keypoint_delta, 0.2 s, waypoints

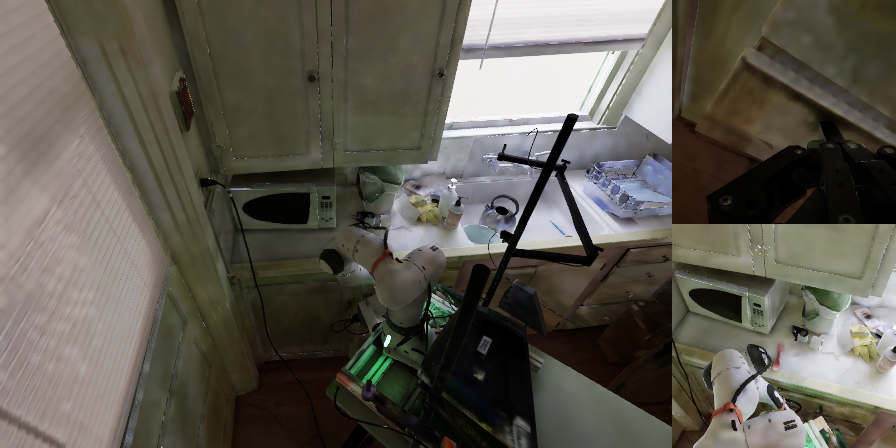R 204 1608 999, 6 78 62, 80 -41 44, 0. Camera 1197, 0 69 73, 100 0 0

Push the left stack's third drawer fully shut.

R492499505499500499499501499
